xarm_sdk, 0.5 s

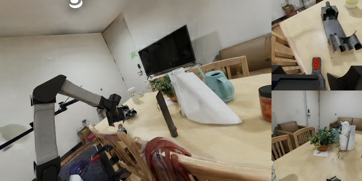R 350 228 65, 15 71 -69, 94 -32 -12, 64. Camera 215 -459 394, 47 86 -22, 76 -52 -40
arm.set_servo_cartesian([349.9, 228.0, 65.4, -169.8, -45.7, 63.7])
arm.set_gripper_position(738)

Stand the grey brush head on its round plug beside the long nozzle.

arm.set_servo_cartesian([349.1, 235.0, 69.2, -169.1, -47.2, 63.1])
arm.set_gripper_position(734)
